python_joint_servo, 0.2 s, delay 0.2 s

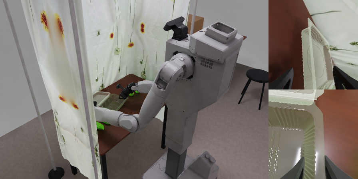R joints -17 -11 43 81 -36 -45 -32, 622 28 55, 65 10 -76, 29 -95 12, 30. L joints 14 22 -9 -60 88 34 7, 716 288 58, 79 -50 -37, 19 -37 91, 61. Torso joints -228. Base. Head 0 60. Camera -634 1220 1317, 56 -61 -56, -74 -67 0
right.servo_j([-0.295, -0.186, 0.744, 1.418, -0.626, -0.781, -0.553])
right.gripper.move(0.030)
left.servo_j([0.251, 0.390, -0.165, -1.055, 1.541, 0.588, 0.123])
left.gripper.move(0.061)
torso.move(-0.228)
base.move(0.000, 0.000, 0.000)
head.move(0.000, 1.055)

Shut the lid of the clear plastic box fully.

right.servo_j([-0.321, -0.211, 0.773, 1.421, -0.681, -0.764, -0.578])
right.gripper.move(0.007)
left.servo_j([0.287, 0.372, -0.196, -1.049, 1.505, 0.570, 0.150])
